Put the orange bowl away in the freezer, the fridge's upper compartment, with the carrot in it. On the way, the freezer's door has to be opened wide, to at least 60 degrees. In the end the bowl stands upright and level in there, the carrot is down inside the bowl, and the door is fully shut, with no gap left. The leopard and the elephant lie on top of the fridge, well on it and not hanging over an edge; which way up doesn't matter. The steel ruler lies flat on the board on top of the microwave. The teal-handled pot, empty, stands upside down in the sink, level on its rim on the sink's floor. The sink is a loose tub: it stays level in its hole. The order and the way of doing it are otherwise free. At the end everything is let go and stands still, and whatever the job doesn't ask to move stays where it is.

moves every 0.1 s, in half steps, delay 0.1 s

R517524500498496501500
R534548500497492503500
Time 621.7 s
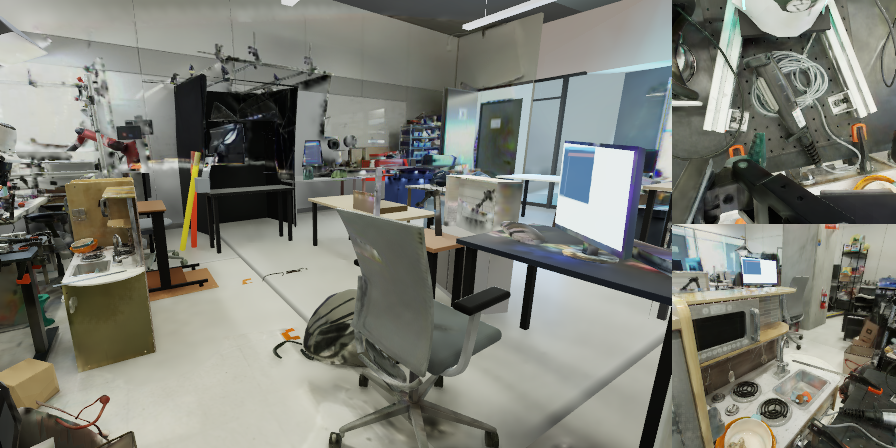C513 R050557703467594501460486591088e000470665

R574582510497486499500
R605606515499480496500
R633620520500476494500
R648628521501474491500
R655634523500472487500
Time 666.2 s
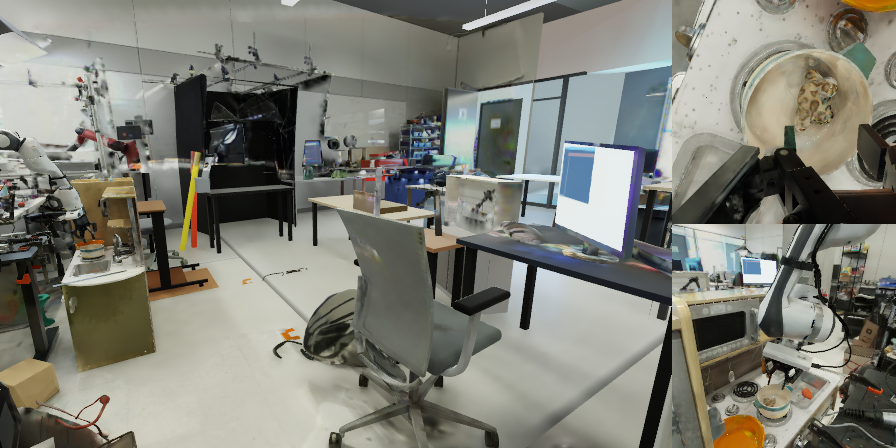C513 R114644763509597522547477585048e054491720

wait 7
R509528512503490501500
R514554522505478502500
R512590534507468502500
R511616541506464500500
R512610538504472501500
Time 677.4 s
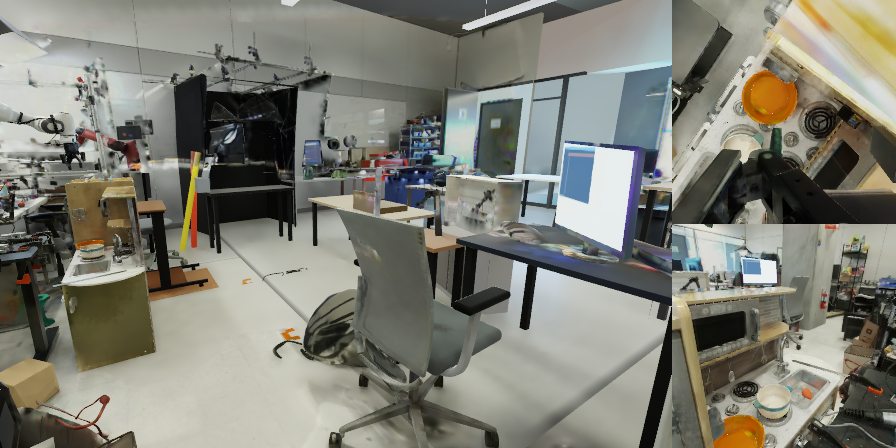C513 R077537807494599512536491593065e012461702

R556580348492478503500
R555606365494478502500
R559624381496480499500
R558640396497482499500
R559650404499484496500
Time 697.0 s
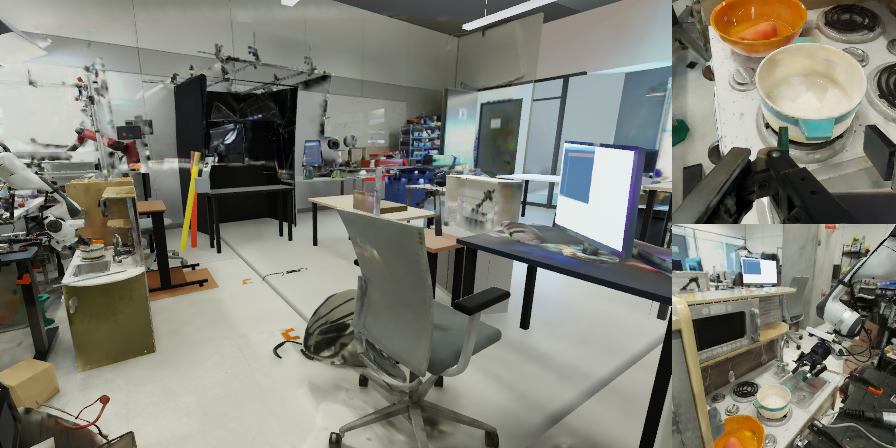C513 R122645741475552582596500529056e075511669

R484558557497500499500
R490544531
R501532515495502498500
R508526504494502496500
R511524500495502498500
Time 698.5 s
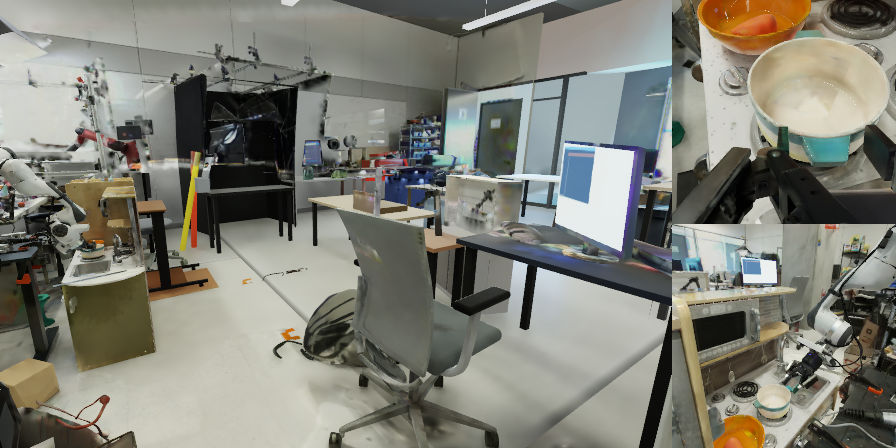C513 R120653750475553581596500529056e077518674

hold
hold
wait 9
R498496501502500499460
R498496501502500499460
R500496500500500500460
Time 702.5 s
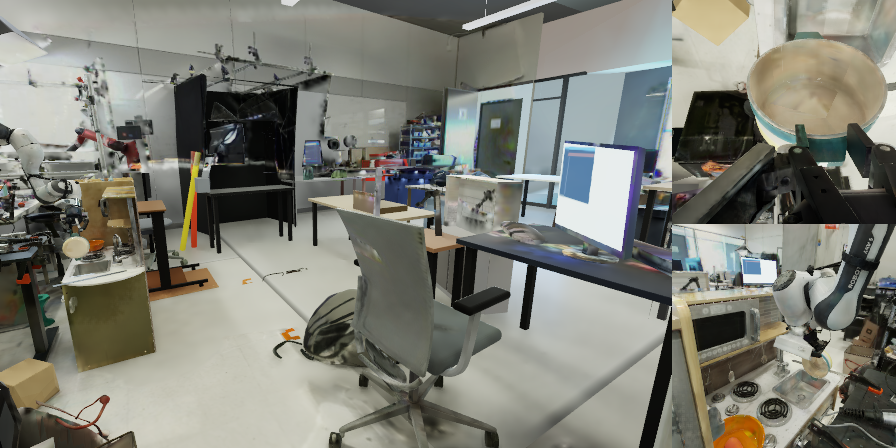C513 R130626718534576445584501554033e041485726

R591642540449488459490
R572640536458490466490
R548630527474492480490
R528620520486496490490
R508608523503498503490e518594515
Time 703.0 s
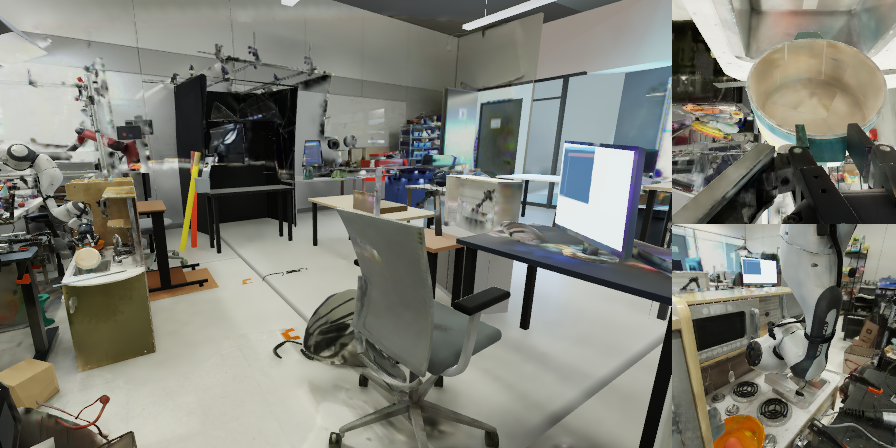C513 R140647722549550428583500556033e044516748

R492598531516500514490e521556499
R476584547527502522490
R464576560535502528490
R462576559541502530490
R460574553544502533490
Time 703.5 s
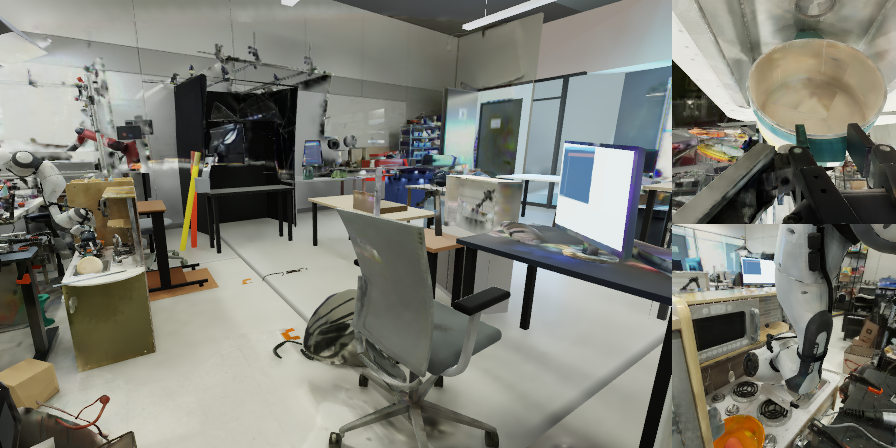C513 R138659726544558431584499554033e046524749

R463584550547502536490
R462592543549502535490
R469598537550502533490
R475600537549500531490
R484598538549498531490
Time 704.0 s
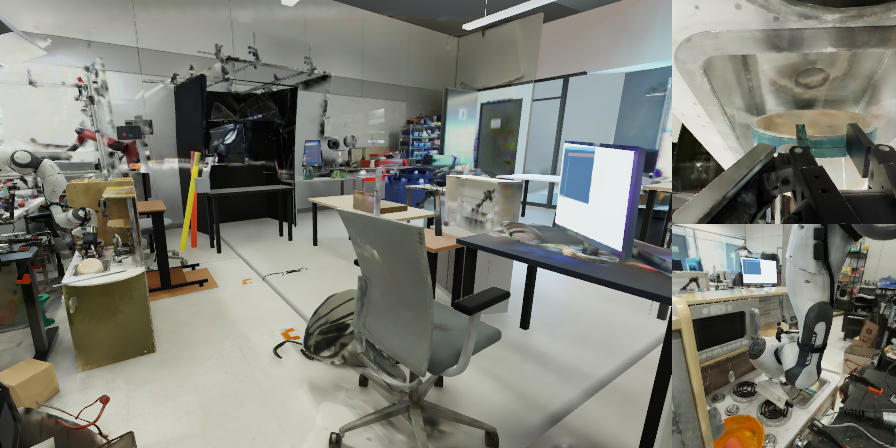C513 R135669731532578446586500551033e055522741

R493598539549496529490
R496594542546494526490
R499590543540494522490
R492572531534494518490
R486554520531496514490
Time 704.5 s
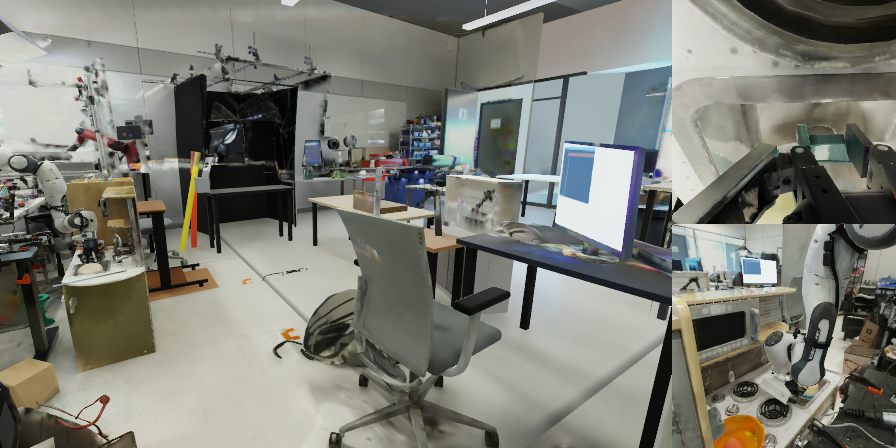C513 R134680733518592465586502550031e066524728

R486540520522496509490
R487530524517496507490
R485526529514496503490
R484524533512496504490
R484524533512496504490
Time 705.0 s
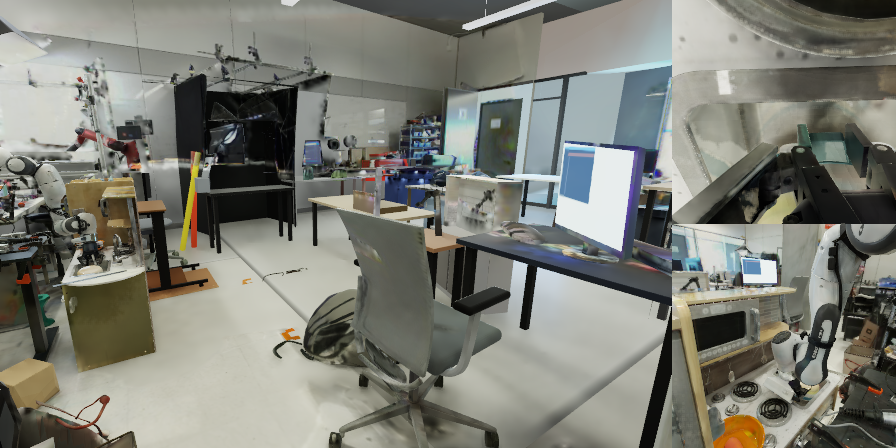C513 R134683731515595471586502550031e070526723

R484524531512496504490
R488520526510496503490
R495516515507498502490
R500510506
R503504503
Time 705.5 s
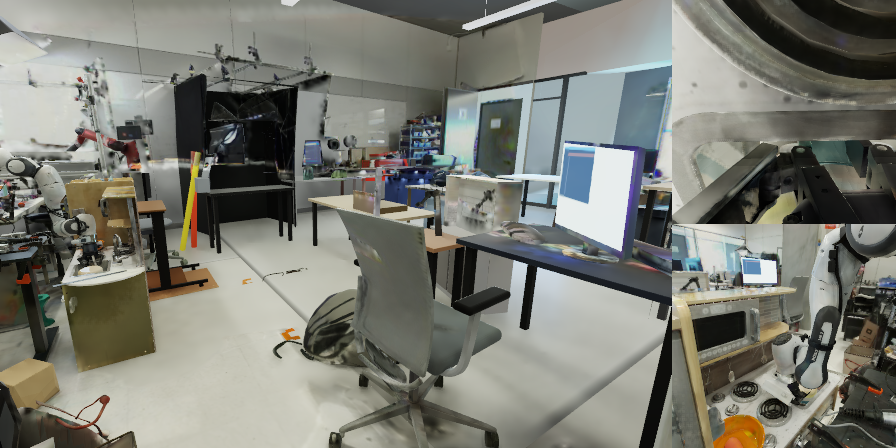C513 R132686735514596476585501552030e070527722

R504500501
R504500501
R504498501
hold
hold
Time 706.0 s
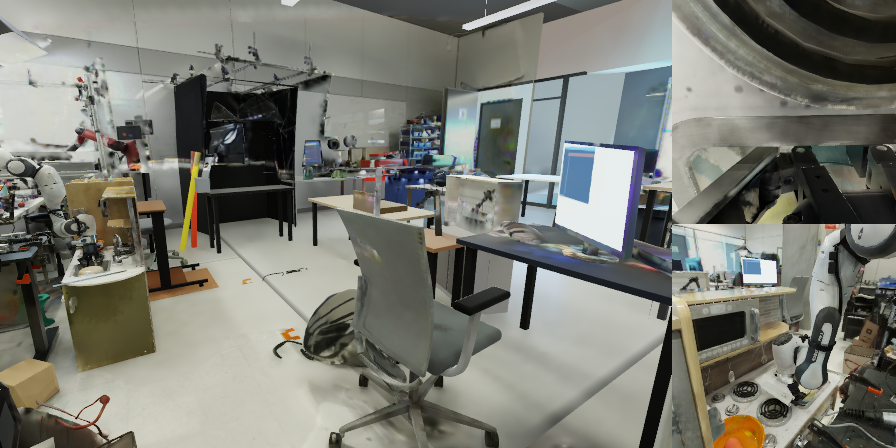C513 R132686735514596477585501552030e071528721

hold
hold
hold
R499498498500500500520
R499498498500500500520
R499498498500500500520
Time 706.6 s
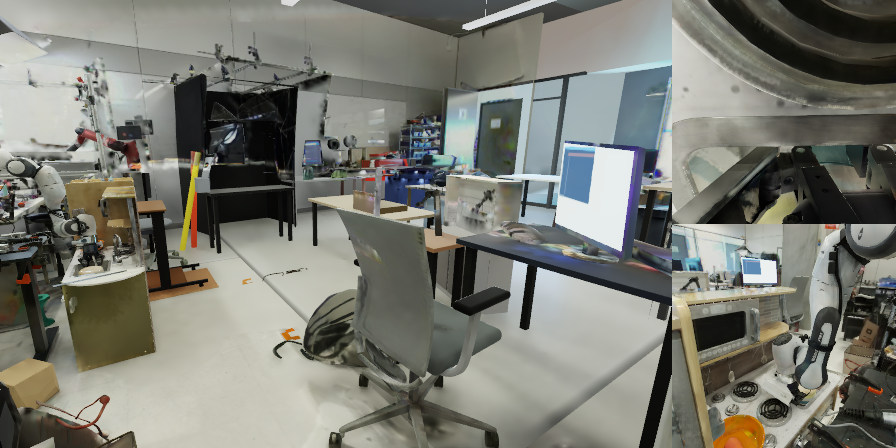C513 R133686736514596477585500552033e071528721

R499498498500500500513
hold
hold
hold
hold
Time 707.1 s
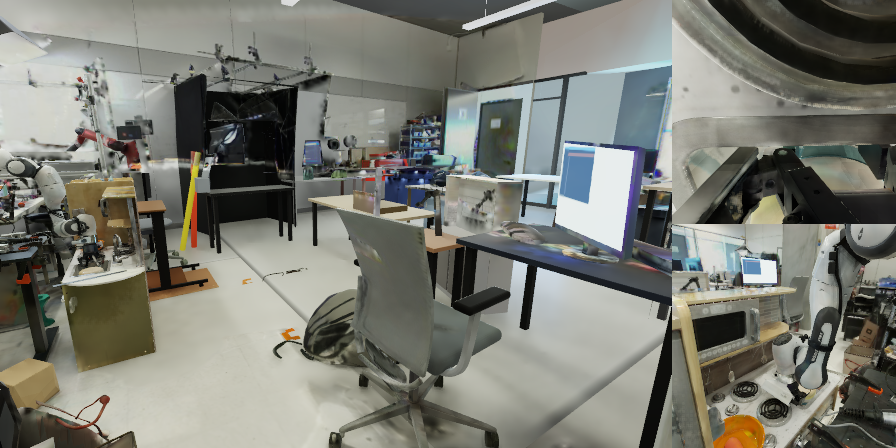C513 R133686736514596477585500552049e071527721

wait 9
R484464497496500499500
R471430496492502501500
R463392505495500504500
R457364516498500505500
R466366495502506506500
R475382473506512506500
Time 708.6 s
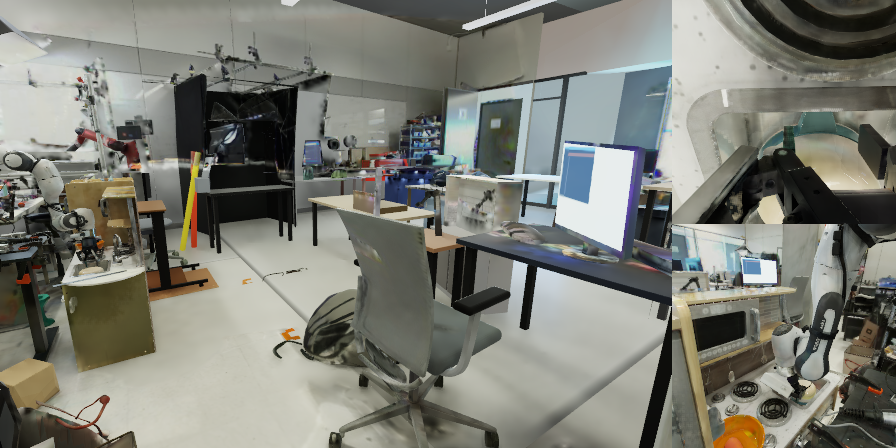C513 R131675738514596478585500552049e069518720

R492410424512522504500
R506434387516532503500
R518444362522540501500
R524448355523546498500
R527448350525550499500e504452382
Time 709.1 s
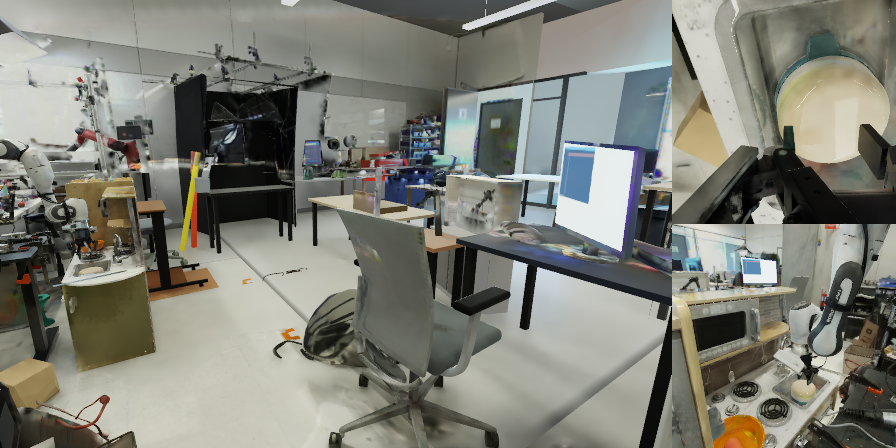C513 R134660721511598483593496537049e068503708

R529448351525550499500
R539458354523550500500
R548466357523552500500
R572496381523564500500
R596522401524574502500
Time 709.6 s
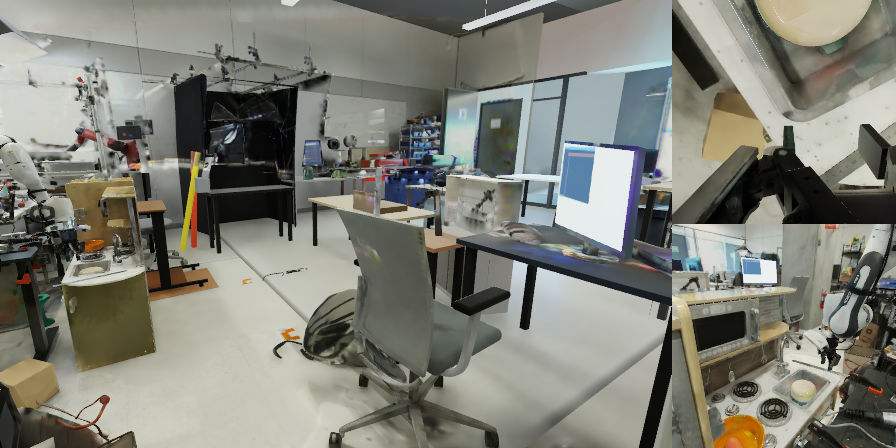C513 R143652689509599494600491503049e070499686

R626556448515588505500
R648586487508600510500
R645596520505598515500
R637594531504592516500
R592570537504572511500e539634550
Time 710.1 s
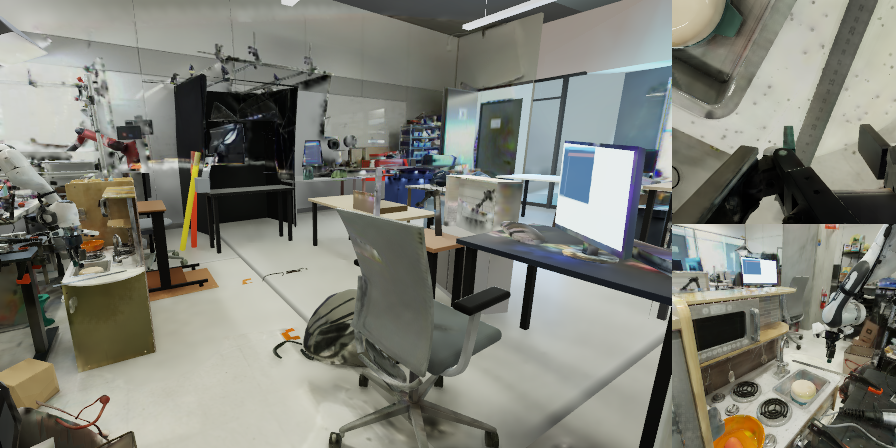C513 R162657677504600499586496450049e075511678

R553544536503556508500
R525526527502536506500
R511514519499522504500
R508508510498514505500
R506508504498510505500
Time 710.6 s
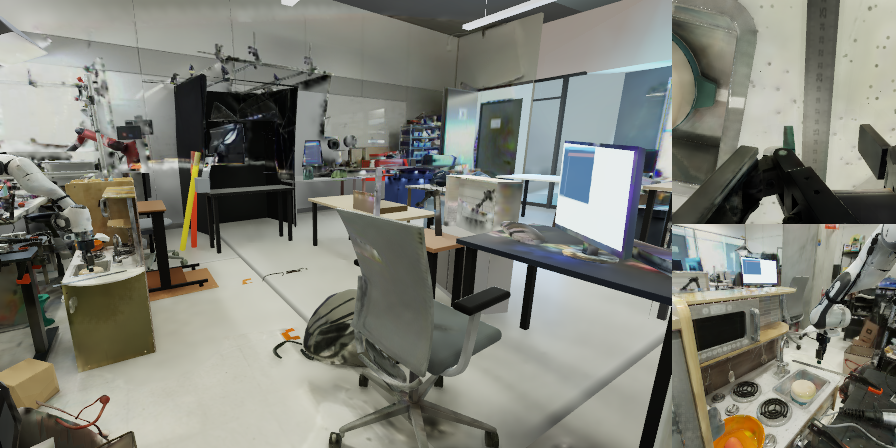C513 R171663682502600501571499429049e079523683

R503510503498508505500
R502510506499508504500
R503510508499506504500
R504510505
R503506503
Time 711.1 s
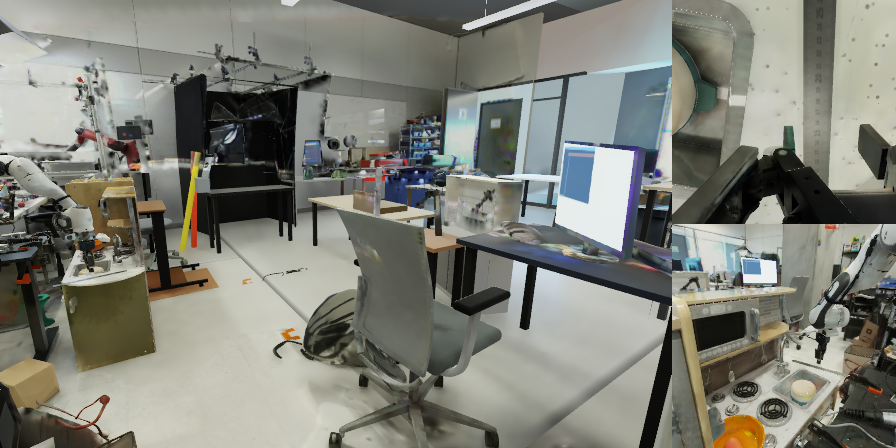C513 R171664682500600500568500427049e079524684

hold
hold
hold
hold
hold
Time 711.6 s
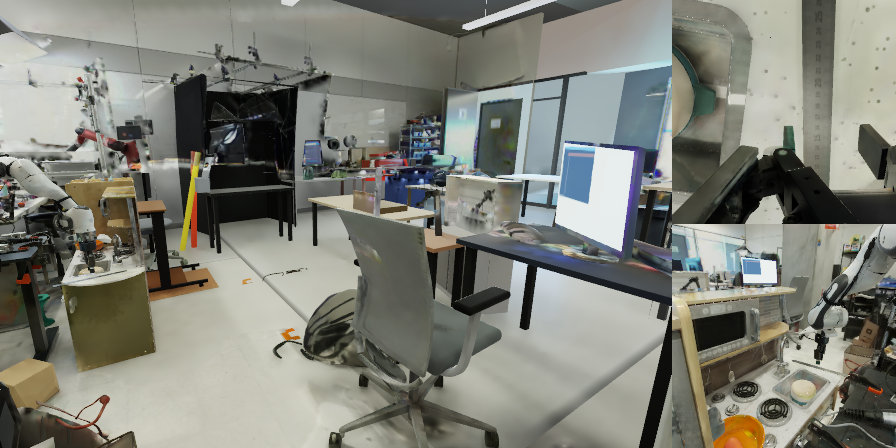C513 R171665682500600500568500426049e080526684

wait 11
R497504499500498500488
R496510499500498500488
R496514499500498500491
R495520498
R497524499
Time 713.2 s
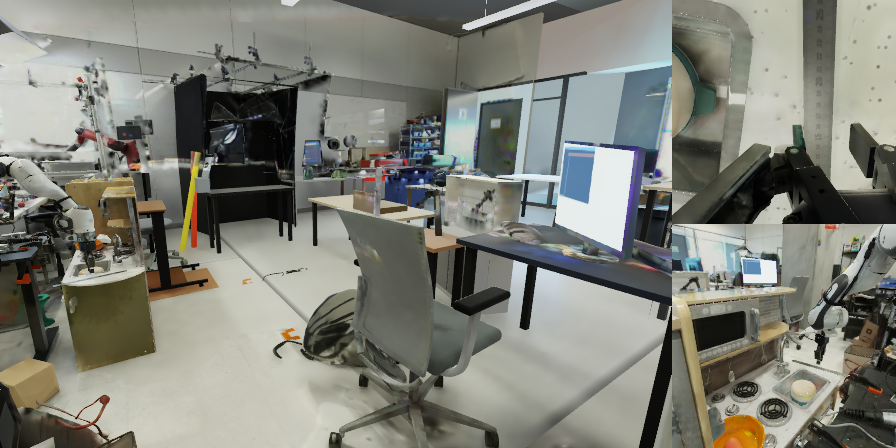C513 R171665682499600500568500426038e080526684

R499526498
R501528497
R503530497
R508530497
R509530497
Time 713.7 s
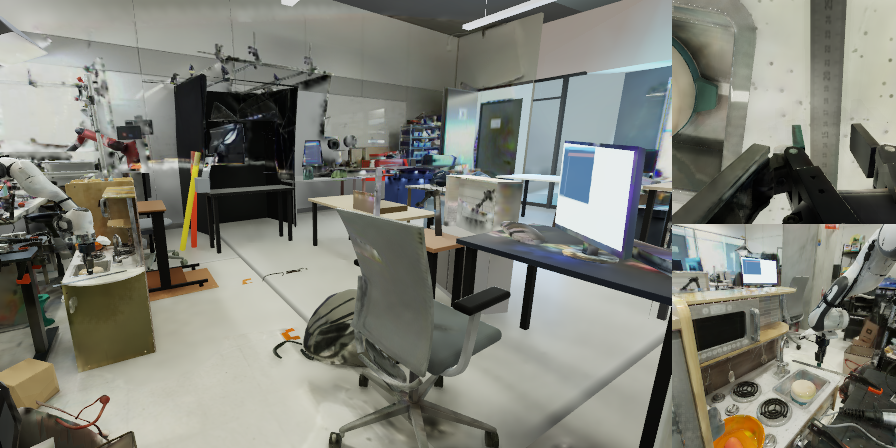C513 R169667682498600500568501426038e080527684

R514532497501496496500
R516528498501496496500
R519528500500496494500
R521528499500496494500
R522528501500496494500
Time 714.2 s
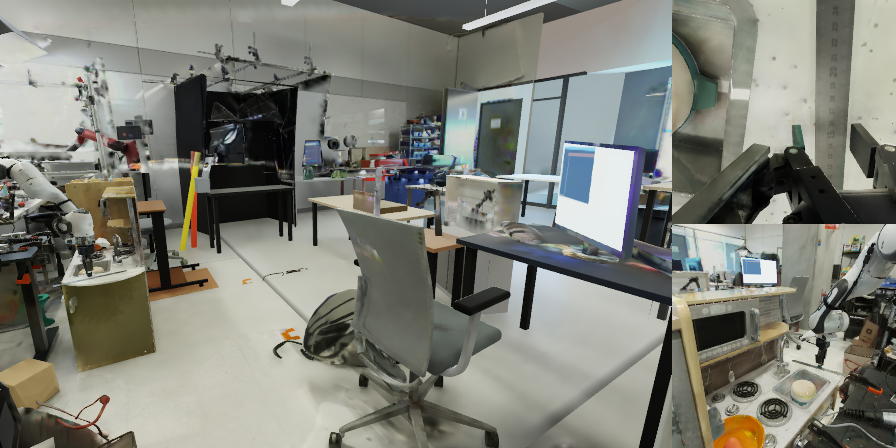C513 R168670682497600500568502426038e080529684

R522530501500496494500
R522530501500496494500
R521532499500496494500
R521532499500496494500
R521532499500496494500
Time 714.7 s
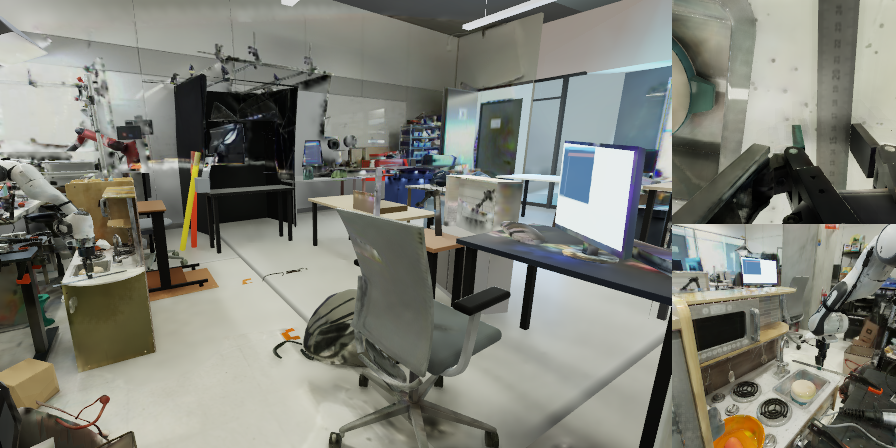C513 R168672682497600500568502426038e080531684

R521526499500496494500
R519526500500496494500
R519522500500496494500
R517522500500496494500
R517522500500496494500
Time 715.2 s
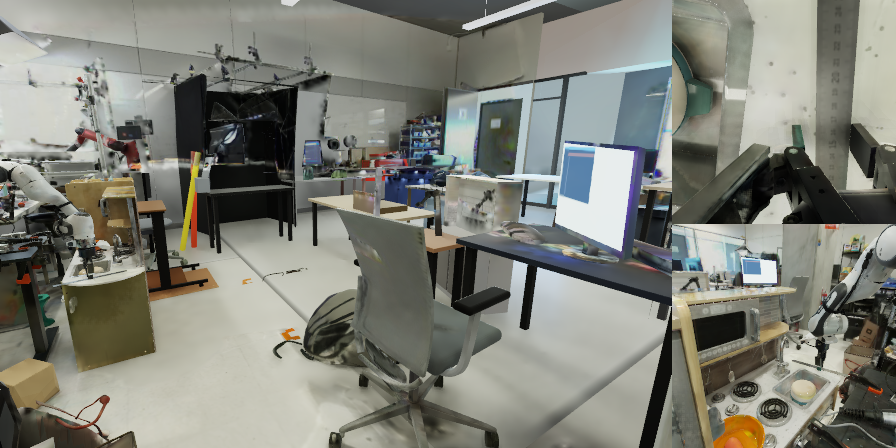C513 R168673682497600500568502426038e081532684

R500500500500500500500
R500500500
hold
hold
R498502501500500500461
R498502501500500500461
